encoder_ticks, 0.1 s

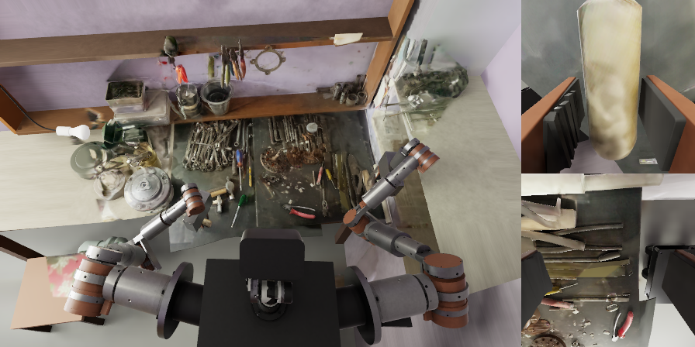R joints -52 97 137 -113 -39 131 38, 461 -447 184, 1 1 -100, -100 0 -1, 72. L joints -103 -82 134 -121 -19 121 -134, 348 274 48, -1 -1 -100, 93 -36 -1, 35. Camera -149 17 1300, 51 1 -86, 3 -100 0
1452,3155,3602,759,1606,3536,2479,72,879,1120,3568,674,1829,3429,522,35

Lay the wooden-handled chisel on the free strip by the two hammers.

1451,3153,3603,759,1606,3536,2477,72,884,1131,3576,677,1827,3414,521,0
